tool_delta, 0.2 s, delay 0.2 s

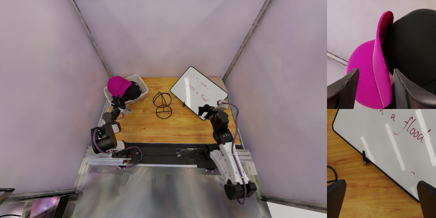R 284 726 432, -6 23 97, 96 29 -1, 84. L -328 730 537, 40 -21 89, 51 86 -3, 38. Camera 953, -1 86 51, 100 2 0

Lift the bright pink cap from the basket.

R515436511505486522474 L481504554500498510499
